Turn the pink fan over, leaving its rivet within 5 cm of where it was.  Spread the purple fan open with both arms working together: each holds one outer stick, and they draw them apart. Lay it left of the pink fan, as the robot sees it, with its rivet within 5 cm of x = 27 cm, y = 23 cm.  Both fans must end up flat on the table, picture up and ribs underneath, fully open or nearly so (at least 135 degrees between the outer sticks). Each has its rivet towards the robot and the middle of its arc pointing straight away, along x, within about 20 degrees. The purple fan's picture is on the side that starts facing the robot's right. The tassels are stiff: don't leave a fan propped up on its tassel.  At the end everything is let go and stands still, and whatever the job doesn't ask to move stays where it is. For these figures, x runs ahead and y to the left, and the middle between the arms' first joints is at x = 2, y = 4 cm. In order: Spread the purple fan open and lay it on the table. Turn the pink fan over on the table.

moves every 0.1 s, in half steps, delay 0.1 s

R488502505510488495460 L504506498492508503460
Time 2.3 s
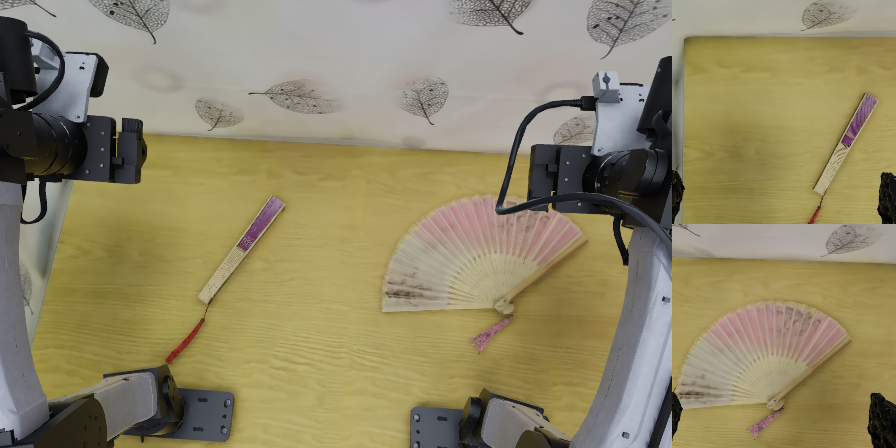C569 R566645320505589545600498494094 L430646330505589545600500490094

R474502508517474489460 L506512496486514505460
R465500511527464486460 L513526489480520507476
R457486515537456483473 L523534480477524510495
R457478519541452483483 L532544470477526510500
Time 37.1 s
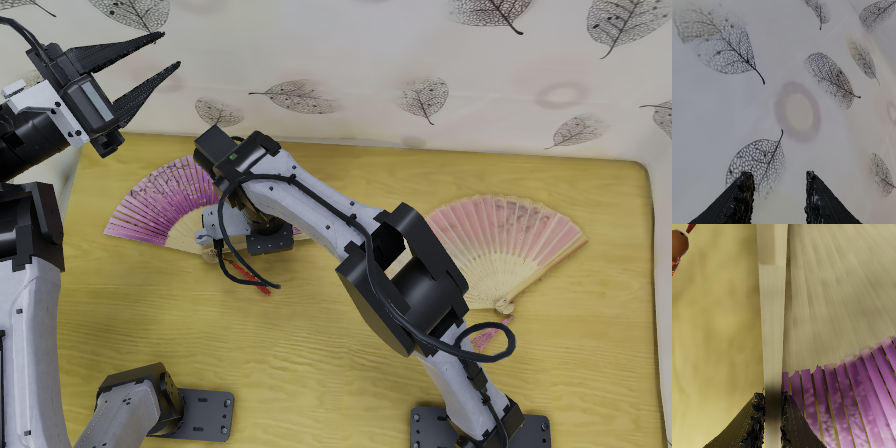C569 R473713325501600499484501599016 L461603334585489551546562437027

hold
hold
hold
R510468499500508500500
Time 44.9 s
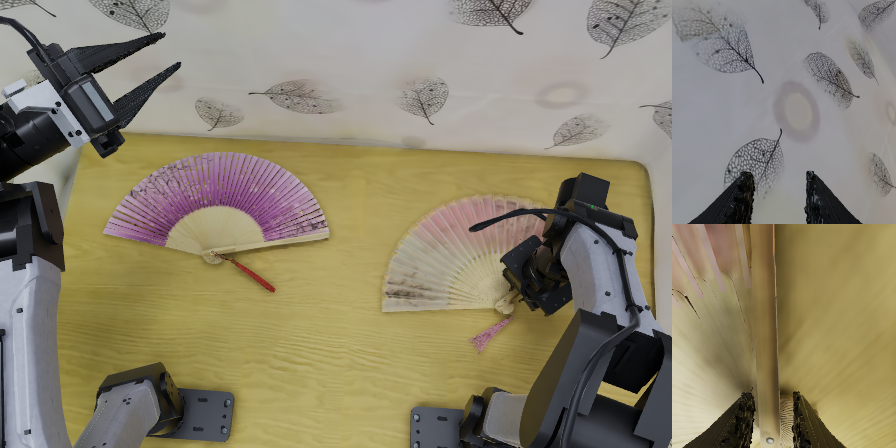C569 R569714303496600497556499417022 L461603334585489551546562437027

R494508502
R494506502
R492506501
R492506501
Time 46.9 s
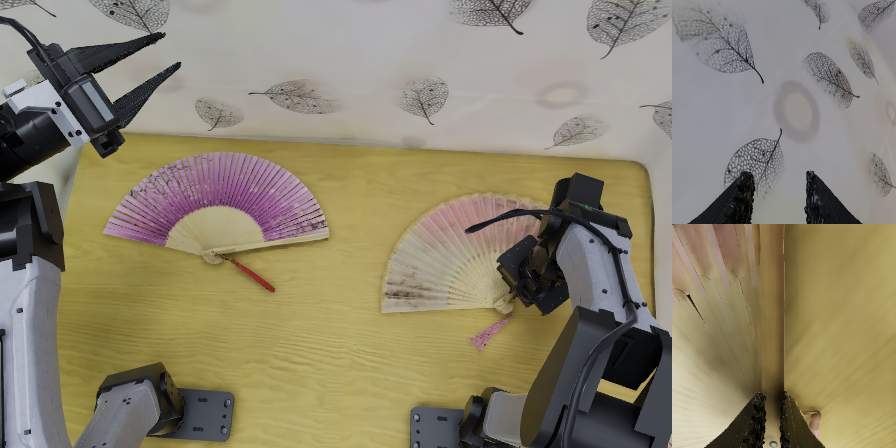C569 R569715304497600497557499418010 L461603334585489551546562437027

R498502498500500502505
hold
hold
hold
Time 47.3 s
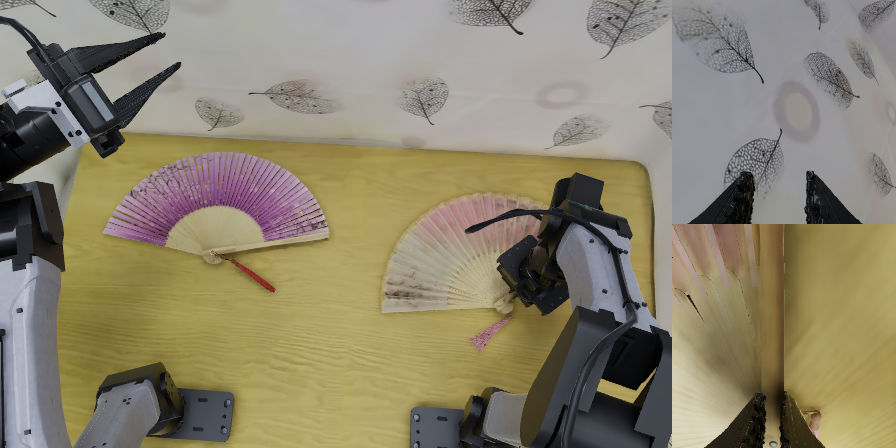C569 R569715304497600497557499418010 L461603334585489551546562437027

hold
R506472498502494498500 L500500500500500500512
R514444499506490494500 L500500500500500500512
R516432499506488494500 L500500500500500500507
R522412504515476485500
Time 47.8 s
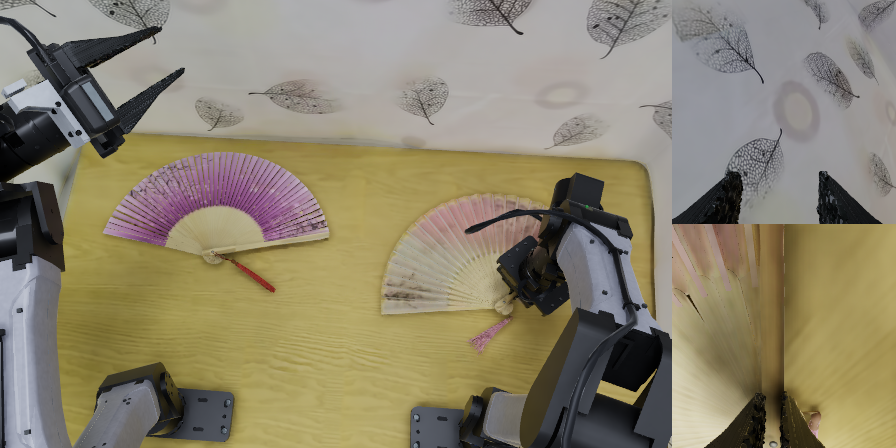C569 R569714303497600497558499419010 L461603334585489551546562437039

R529402508520466477500
R532400504524458470500
R534398506524456466500
R537402509524454464500 L504500500494502504500
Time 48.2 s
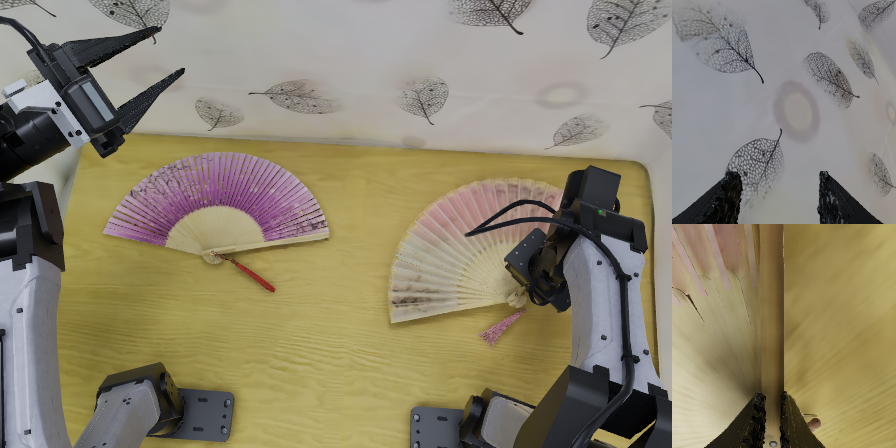C569 R570703304504600507569502427010 L461603334585489551546562437039

R539404511525454462500 L506502500489502509500
R539404515527456460500 L516502495485504513500
R539402517529456460500 L525502488483506517500
R540402523531458458500 L537512481481508517500
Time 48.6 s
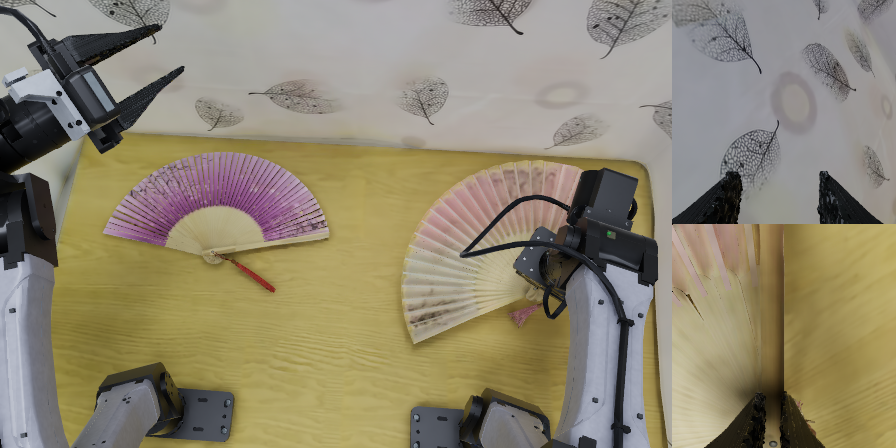C569 R573693306514597520582499443010 L461604334585494552545560433039

R540402525531458456500 L547524481477508518500
R540402527535460455500 L553532482475506518500
R542400533539460453500 L555532482475504520500
R541398535541462451500 L559532480475502522500
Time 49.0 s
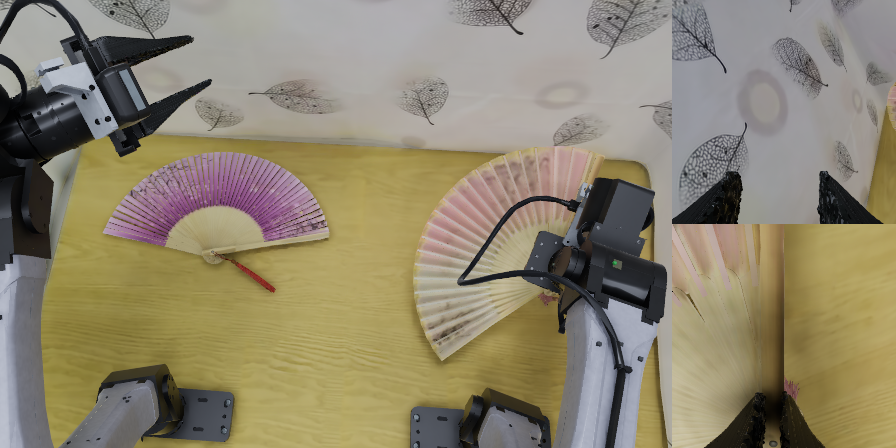C569 R575684306522592533592492461010 L468606332588506547536555425039

R535402538541460451500 L561532478477500522500
R531408538541460453500 L565532477479500521500
R528414534541460453500 L565530477481500521500
R522418535541460453500 L567526479483498519500
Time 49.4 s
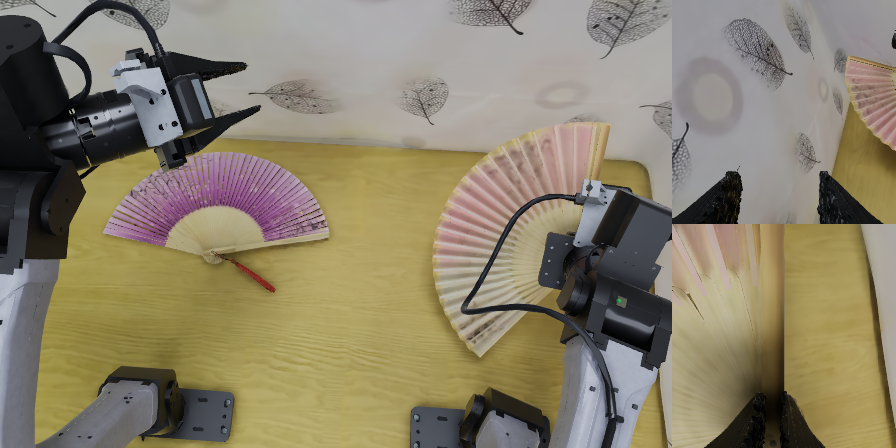C569 R579675309530581551595480475010 L480612328588521542529547417039

R519414537541460451500 L567524481483498519500
R515412537543460449500 L567520479485496517500
R513408537545460449500 L567516483483496517500
R510408533544460447500 L567514483483496515500
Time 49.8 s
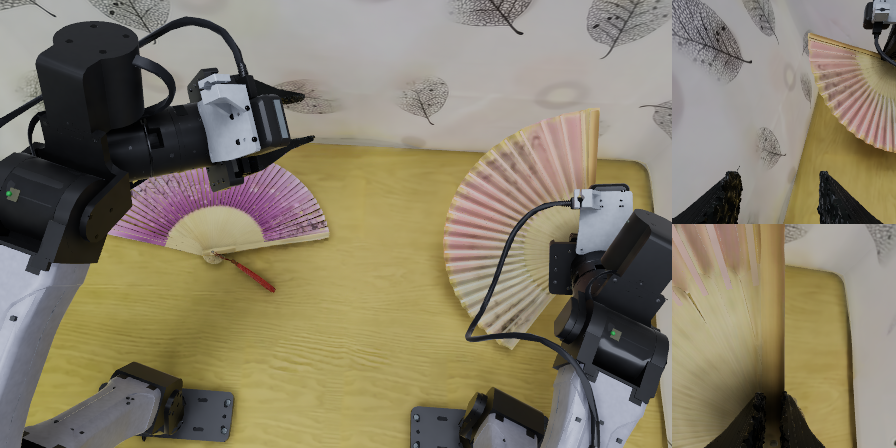C569 R580670312532569565594468488010 L492619324587534536520541411039

R506406534544460445500 L565510485485496513500
R502406532544460445500 L565510483485496513500
R498406530546458443500 L565508481485496511500
R494406525546460441500 L563502484485496511500
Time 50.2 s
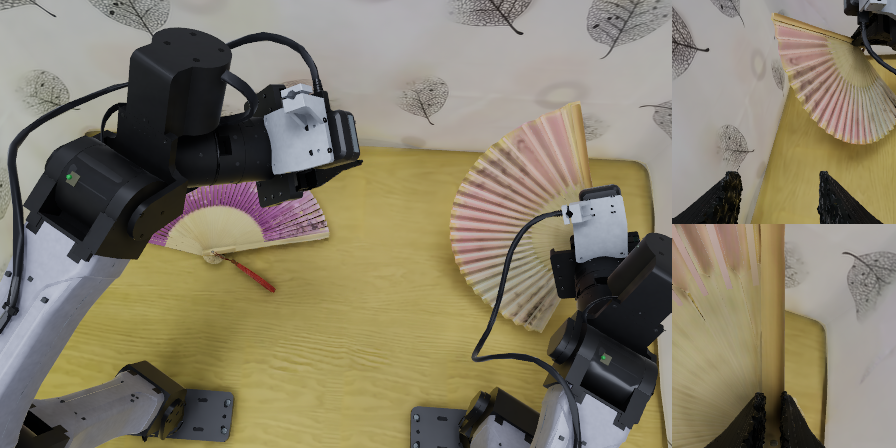C569 R580666314530554579589454499010 L504625320584546530515533407039

R490404523546460441500 L561502484485496511500
R483404519546458439500 L557500484485498509500
R481406517546460437500 L555502482485498509500
R475412512544460437500 L551500482485500509500
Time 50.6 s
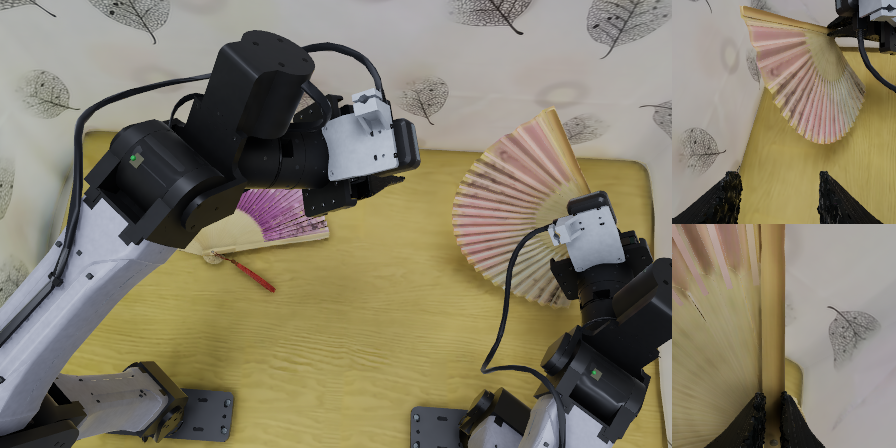C569 R579662316523538590579439505010 L514629317579556524512524404039

R470412508544460435500 L551498482485500509500
R468412502544460435500 L545496483485502509500
R464418499543462433500 L539496481483502509500
R458422495541462433500 L531494482483502509500
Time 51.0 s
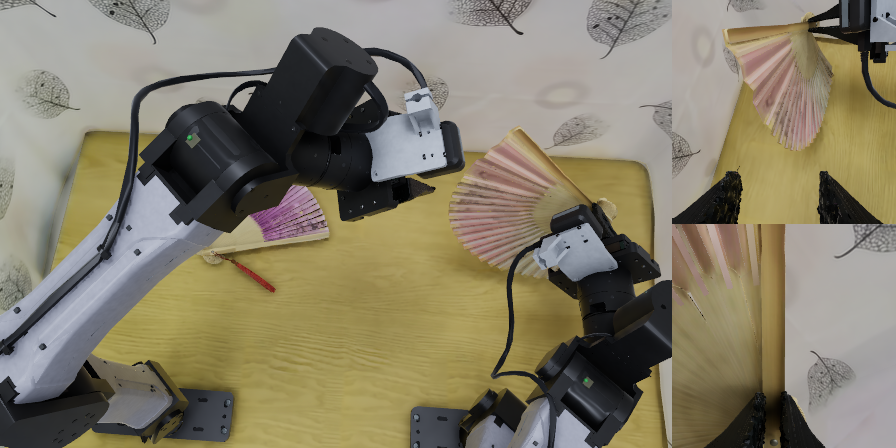C569 R576659318513522597564424509010 L522632316575563518510516402039

R451426493541462431500 L527494480483504511500
R449430488539462431500 L519494481483504511500
R447436484539462429500 L515494481481506511500
R459440485532474442500 L521508480484504507500
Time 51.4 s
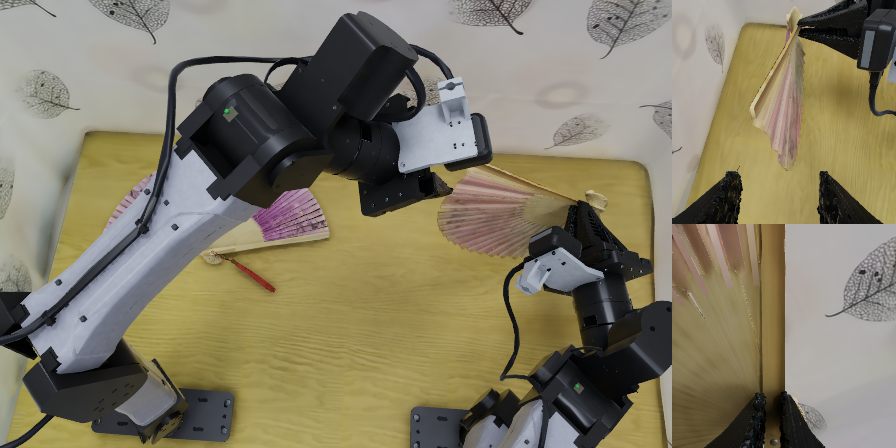C569 R571656317498507600546411507010 L526633316571569512509509401039

R471446488525484456500 L527516480490506503500
R481448489520492467500 L533522480492506501500
R489456491516496473500 L533520486496506498500
R493462490514498477500 L535518491
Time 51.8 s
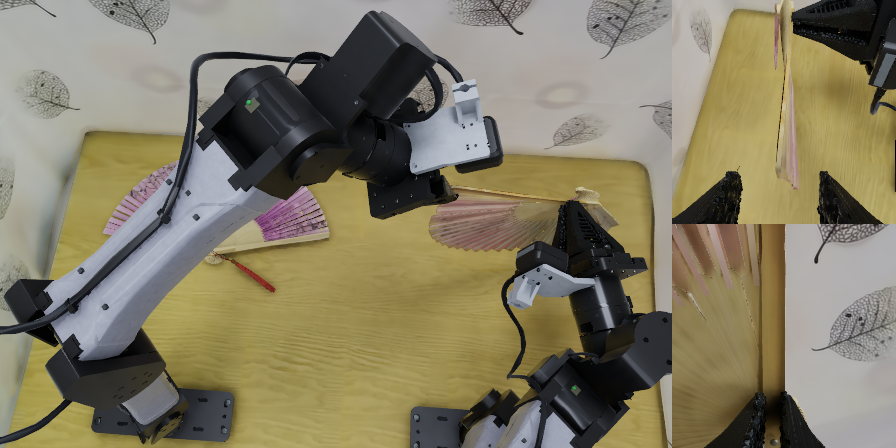C569 R567653317490501599534406505010 L528636314568573508508504400039

R495462492515500479500 L536514495500504494500
R497468492513500483500 L538508499501504492500
R500478496507502487500 L538502501503502492500
R502488498504502494500 L538502501503502492500
